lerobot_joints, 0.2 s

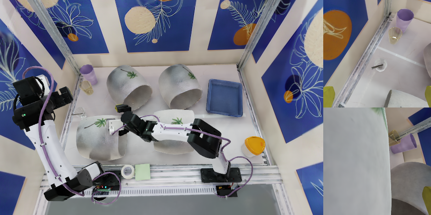R joints 67 115 80 11 14 -49, 269 215 179, 57 72 -40, 65 -9 75, 92. L joints 26 67 96 -70 0 1, 258 428 383, 67 32 -67, 44 -90 0, 93. Camera -153 -22 988, 50 1 -86, -2 -100 -2
{"right_j1.pos": 66.8, "right_j2.pos": 115.0, "right_j3.pos": 79.6, "right_j4.pos": 11.1, "right_j5.pos": 13.8, "right_j6.pos": -48.5, "right_grip.pos": 99, "left_j1.pos": 26.0, "left_j2.pos": 67.5, "left_j3.pos": 95.8, "left_j4.pos": -70.2, "left_j5.pos": 0.1, "left_j6.pos": 1.2, "left_grip.pos": 100}

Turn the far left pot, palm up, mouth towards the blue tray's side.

{"right_j1.pos": 67.9, "right_j2.pos": 107.0, "right_j3.pos": 72.9, "right_j4.pos": 7.6, "right_j5.pos": 16.2, "right_j6.pos": -46.5, "right_grip.pos": 100, "left_j1.pos": 26.0, "left_j2.pos": 67.5, "left_j3.pos": 95.8, "left_j4.pos": -70.2, "left_j5.pos": 0.1, "left_j6.pos": 1.2, "left_grip.pos": 100}
